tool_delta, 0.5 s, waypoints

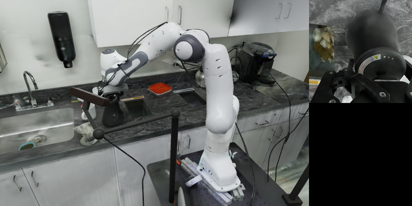R -266 625 1078, -9 98 18, -90 0 -43, 88. Camera 763, 0 50 86, 100 0 0

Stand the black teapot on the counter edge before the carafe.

R501500499500500500457
